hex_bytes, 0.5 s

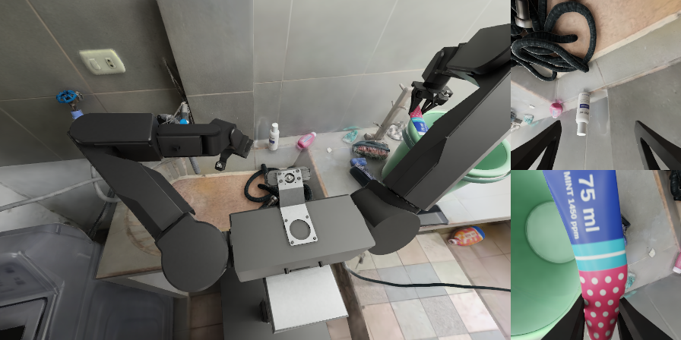R 563 460 583, -4 99 -16, -94 2 33, 28. L -61 563 501, 18 91 38, -91 0 42, 74. Base. Camera 781, 0 81 59, 100 0 0

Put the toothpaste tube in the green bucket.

81C28DA607E276F80AFED8008008008008008004228008017FE
